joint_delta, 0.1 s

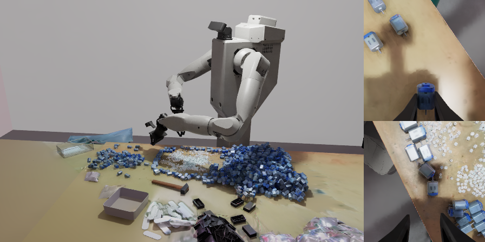R joints -47 -40 79 116 24 -32 82, 363 -12 93, -12 13 -98, 77 64 0, 34. L joints 39 34 -67 -96 43 54 8, 544 -33 50, 24 -46 -86, -86 -51 3, 19. Camera 1007 1761 871, -32 -88 -34, -94 34 0

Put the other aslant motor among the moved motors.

R482521522486494495490499 L553486454520729501255481
